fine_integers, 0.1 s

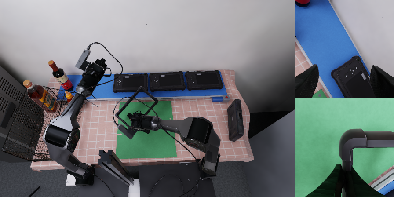R 228 32 81, 34 5 -94, 63 72 27, 5. L 429 224 291, 59 24 -77, 74 -55 40, 64. Camera -140 -20 965, 51 -1 -86, -5 -100 -2
22810,3199,8144,10342,26270,2555,518,42857,22416,29085,24796,14415,10274,6429

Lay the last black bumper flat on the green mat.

20754,1845,7682,12376,26416,1920,0,44566,26877,28643,25619,14326,12050,6456
